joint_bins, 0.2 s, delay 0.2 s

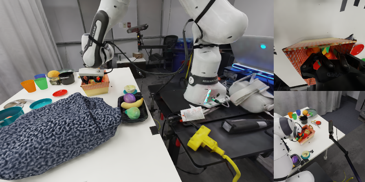R joints -11 39 -16 -114 11 167 55, 581 -326 59, 18 -22 -96, 98 6 17, 53. Camera 412 474 418, -16 -86 -48, -98 20 -3

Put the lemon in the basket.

134 115 122 120 125 122 130 150
